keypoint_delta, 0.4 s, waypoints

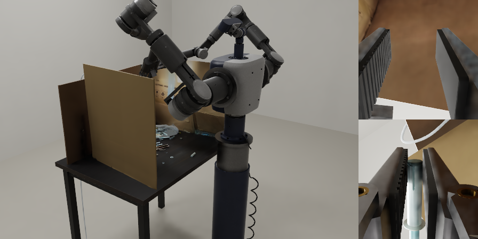R -199 391 1949, -91 20 -36, 35 83 -43, 10. L -179 439 1860, -24 67 70, -84 22 -50, 30. Camera 870, 0 34 94, 100 0 0

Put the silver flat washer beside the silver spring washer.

R500501503502508496495492505 L501412489489469525499463524
